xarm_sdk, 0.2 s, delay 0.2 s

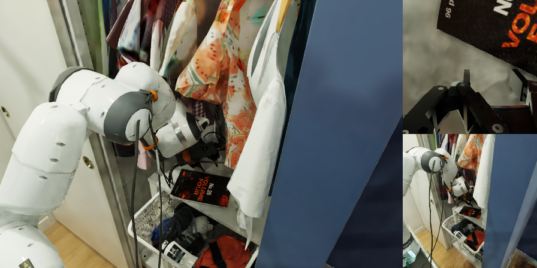R 671 13 23, 30 -32 -90, -61 66 -44, 52. Camera -31 -479 900, 61 47 -64, 61 -80 0
arm.set_servo_cartesian([671.0, 13.5, 23.4, -154.1, 0.1, -137.6])
arm.set_gripper_position(503)

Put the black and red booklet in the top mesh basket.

arm.set_servo_cartesian([634.7, 7.0, 23.2, -154.1, 0.0, -137.6])
